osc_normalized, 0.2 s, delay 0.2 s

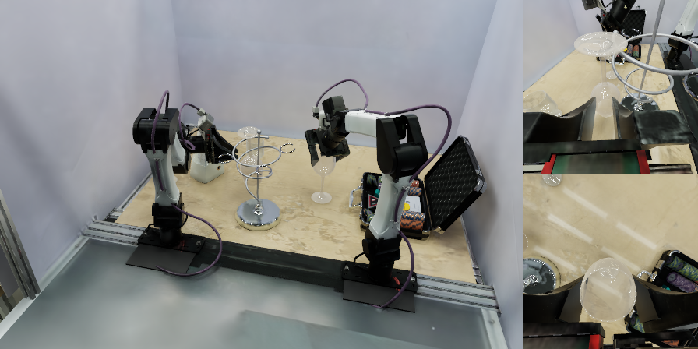R 341 -105 154, 57 32 -76, 50 -87 1, 76. L 270 183 186, 28 -96 3, -96 -28 -6, 30. Camera -829 -173 859, 81 19 -55, 23 -97 0

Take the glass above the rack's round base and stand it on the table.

[0.004, -0.017, -0.009, -0.014, 0.000, -0.012, -1.00, 0.045, -0.065, -0.002, -0.012, 0.013, 0.016, 0.50]
